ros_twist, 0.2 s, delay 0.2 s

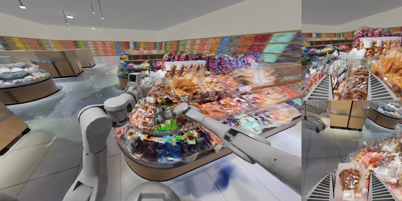R 585 44 976, 14 82 -55, 98 -2 22, 79. L 591 56 1337, 97 -23 -10, -23 -97 0, 78. Base. Camera 53 25 1551, 84 -1 -55, 0 -100 1

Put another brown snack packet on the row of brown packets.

right_twist: {linear: {x: 0.000, y: 0.030, z: -0.027}, angular: {x: -0.01, y: 0.01, z: -0.02}}
right_gripper: {position: 0.080}
left_twist: {linear: {x: 0.000, y: 0.000, z: 0.000}, angular: {x: 0.00, y: 0.00, z: 0.00}}
left_gripper: {position: 0.080}
cmd_vel: {linear: {x: 0.000, y: 0.000}, angular: {z: 0.00}}
